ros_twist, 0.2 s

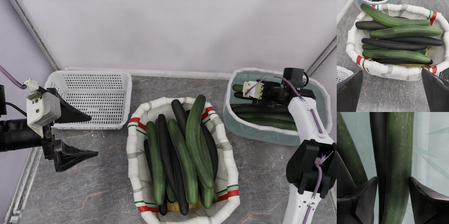R 612 -380 75, 58 31 -75, 81 -15 57, 47. L 279 191 414, 29 -90 -31, -95 -32 2, 87. Camera 70 20 888, 49 -1 -87, 0 -100 1

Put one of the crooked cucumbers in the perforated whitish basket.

right_twist: {linear: {x: -0.073, y: 0.012, z: 0.181}, angular: {x: 0.22, y: 0.01, z: -0.72}}
right_gripper: {position: 0.048}
left_twist: {linear: {x: 0.000, y: 0.000, z: 0.000}, angular: {x: 0.00, y: 0.00, z: 0.00}}
left_gripper: {position: 0.087}
